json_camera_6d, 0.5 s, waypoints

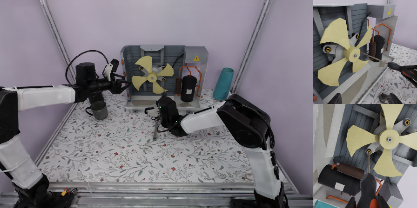R 43 -24 783, -3 -55 84, -38 -77 -51, 28. L -151 -115 736, 78 -24 57, 60 51 -62, 60. Camera 661, -1 -77 -64
{"right": {"position": [0.043, -0.024, 0.783], "rotation": [-0.925, 0.332, 0.186, -0.379, -0.769, -0.514], "gripper": 0.028}, "left": {"position": [-0.151, -0.115, 0.736], "rotation": [0.139, -0.827, -0.544, 0.604, 0.506, -0.615], "gripper": 0.060}}

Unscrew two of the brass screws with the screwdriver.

{"right": {"position": [0.042, -0.005, 0.769], "rotation": [-0.889, 0.397, 0.230, -0.458, -0.758, -0.463], "gripper": 0.000}, "left": {"position": [-0.151, -0.114, 0.736], "rotation": [0.137, -0.832, -0.538, 0.607, 0.499, -0.618], "gripper": 0.060}}
